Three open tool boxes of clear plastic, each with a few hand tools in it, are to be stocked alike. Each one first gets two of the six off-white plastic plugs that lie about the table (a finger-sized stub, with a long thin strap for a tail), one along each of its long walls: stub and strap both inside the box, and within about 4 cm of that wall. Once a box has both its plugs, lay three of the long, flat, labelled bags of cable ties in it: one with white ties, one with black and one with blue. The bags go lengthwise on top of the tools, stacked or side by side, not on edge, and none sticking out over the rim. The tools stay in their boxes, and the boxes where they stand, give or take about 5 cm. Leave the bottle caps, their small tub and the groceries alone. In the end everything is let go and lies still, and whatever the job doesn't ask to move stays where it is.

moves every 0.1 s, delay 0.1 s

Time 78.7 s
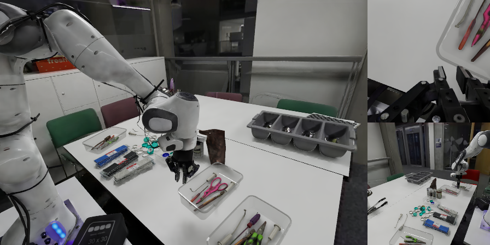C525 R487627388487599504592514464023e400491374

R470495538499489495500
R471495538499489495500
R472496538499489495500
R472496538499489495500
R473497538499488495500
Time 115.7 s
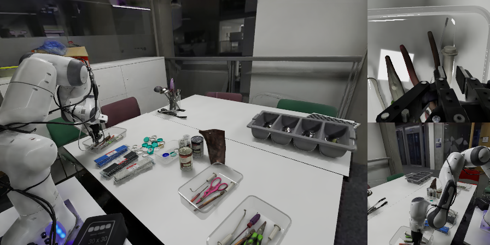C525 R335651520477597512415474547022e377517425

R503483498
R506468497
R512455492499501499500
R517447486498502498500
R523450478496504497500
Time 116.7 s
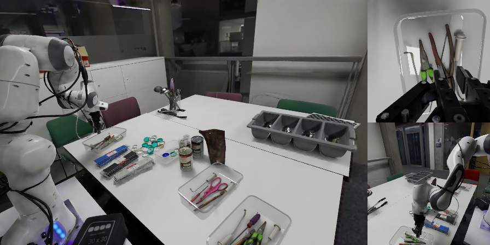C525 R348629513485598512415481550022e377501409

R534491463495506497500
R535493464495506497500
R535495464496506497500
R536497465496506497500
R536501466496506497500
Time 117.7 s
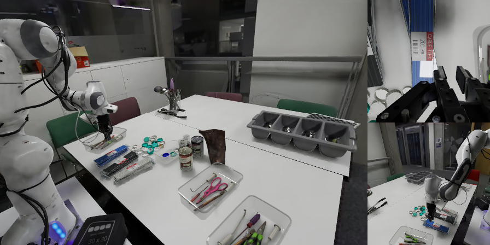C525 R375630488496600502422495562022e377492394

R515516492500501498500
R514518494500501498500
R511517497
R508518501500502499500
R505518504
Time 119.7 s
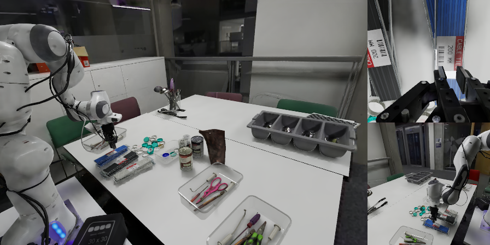C525 R382642482500600500423501564022e381495399

R500501503
hold
hold
R500498498
R500498498
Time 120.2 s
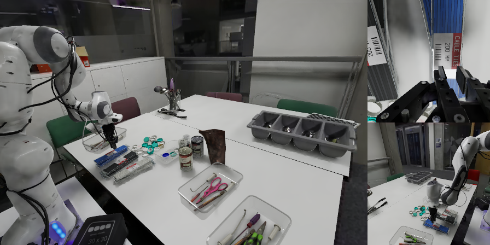C525 R382642484500600500423500564022e381496401

R500498498
R500498498
R500498498
R500498498
R500498498
R500498498
R500498498
R500498498
R500499498
R500499497
R500500497
R500500498
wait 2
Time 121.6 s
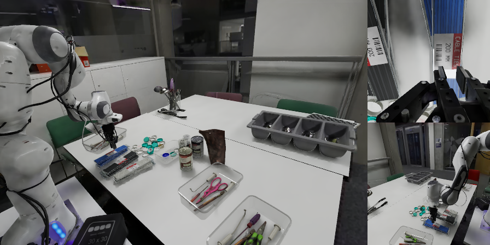C525 R382642483500600500423500564022e381495400

hold
R498501498500500500540
R496503496500500500540
R495504494500500500540
R494504494500500500535
R494504494501500500525
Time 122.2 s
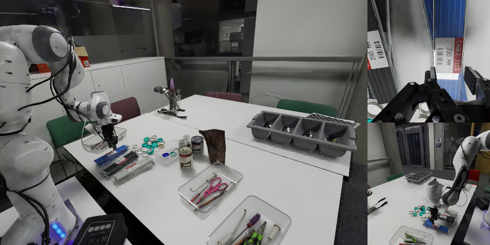C525 R381643482500600499423501564050e381495400

R493504495502500500515
R494503496502500500506
R495505497
R496506498
R497508499
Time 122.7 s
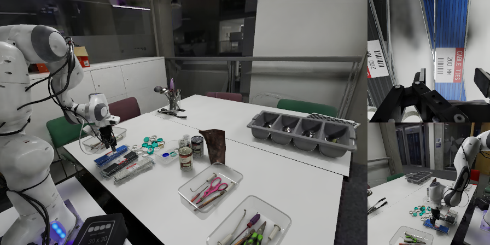C525 R379644479500600499423501563070e380495400

R497510500
R498511501
R498513501
R498513503
R498514504
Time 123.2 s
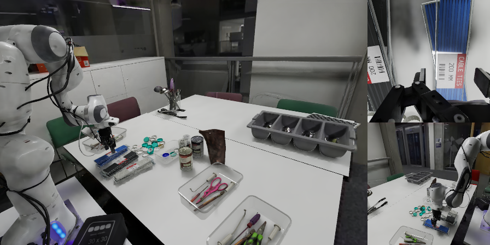C525 R379646477501600499422501563070e380495400

R499515505
R499515505
R499513505
R499510506
R499508506
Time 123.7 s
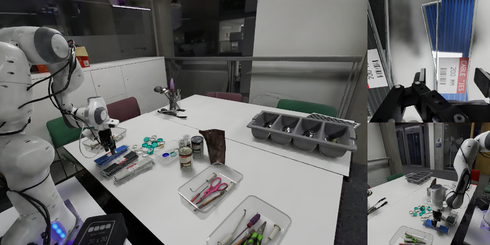C525 R378648477501600499422501563070e380496402

R499507506
R500507506
R500505505
R500503505
R500501504
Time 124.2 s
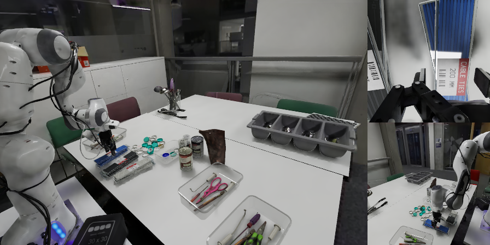C525 R378650478500600500423500564070e381497403

R500500502
hold
hold
hold
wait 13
R500499499500500500460
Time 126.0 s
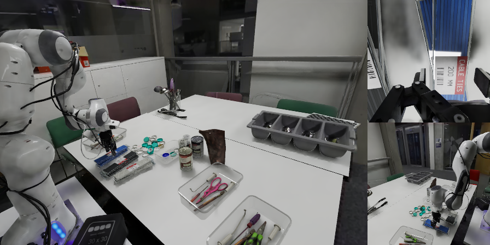C525 R378651479500600500423500564070e381498404

R500499499500500500460
R500499499500500500460
R500498499500500500460
R500498499500500500460
R500498499500500500460
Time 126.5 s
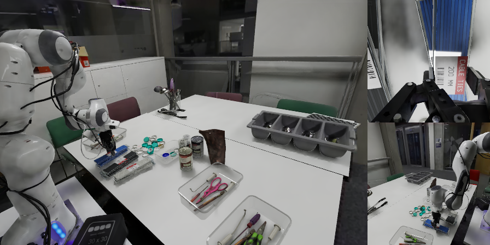C525 R378651479500600500423500564048e381498404

R500483500500499500460
R499467500
R495454507499497500490
R490447514500496501490
R484453524500495502490
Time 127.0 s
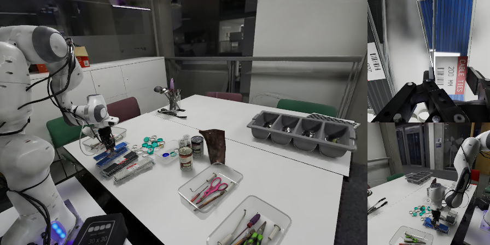C525 R378643480502600500422501563048e379495400

R481463532500495502490
R477476538499495503490
R475485543499494503490
R472493547498494503490
R471500550498494504490
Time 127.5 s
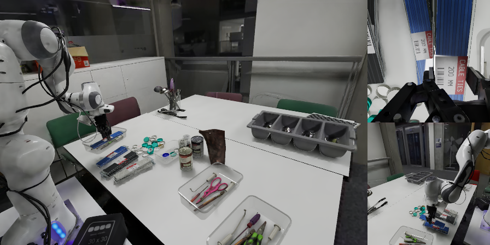C525 R372630490503600501419502559048e376493396

R471505552498494503490
R472509553498494503490
R473511554498494502490
R473512554499494502490
R474514554499495502490
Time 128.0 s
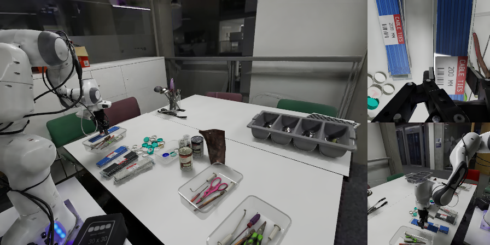C525 R362628505502600501415501552048e376499406

R474516554499495502490
R476524550498496502490
R479530546498496501490
R486528535
R492532525
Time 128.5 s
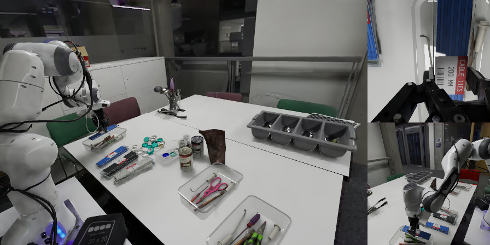C525 R354633519501600501412500547048e375508417

R497532516
R499530512
R499527511
R498524512
R497519512
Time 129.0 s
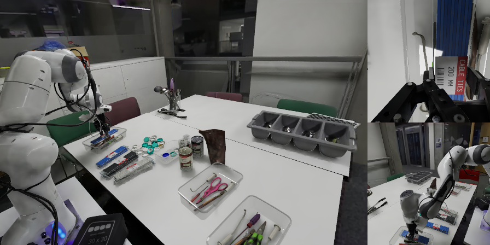C525 R353642521501600498411502546048e375515423

R497517512
R497516512
R497514512
R497514511
R497514511
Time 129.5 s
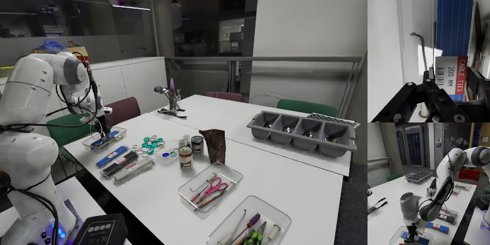C525 R353645521501600498411502546048e375517425

R497514511
R497514511
R497512511
R497511511
R497509511
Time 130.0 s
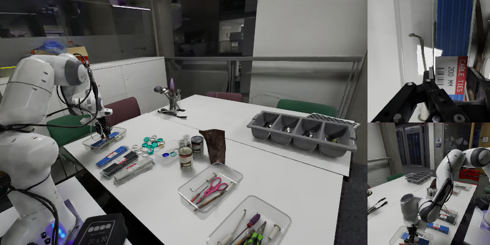C525 R353647522501600498411502546048e375518425

R498508511
R498508511
R498508510
R498508509
R498506506
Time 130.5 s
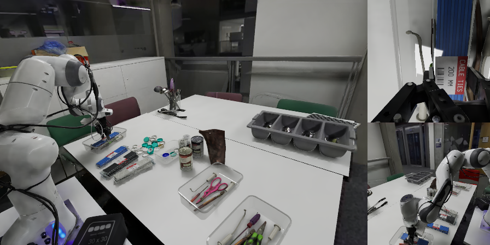C525 R353649523501600499411501546048e375519426

R499503504
hold
hold
R500498499
R500498498
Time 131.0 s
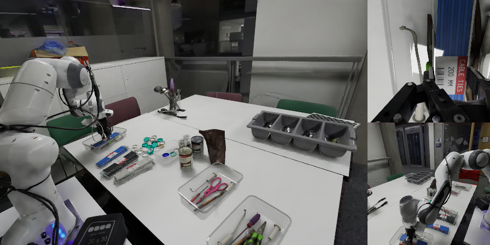C525 R352650525500600500411500546048e375521427

R500499497
R500499498
R501499498
R501499498
R501499498
R501499498
R501499498
R501499498
R500499498
R500499498
R500499497
R500499498
R500498498500500500521
R500498498500500500521
R500498498500500500521
R500499498500500500514
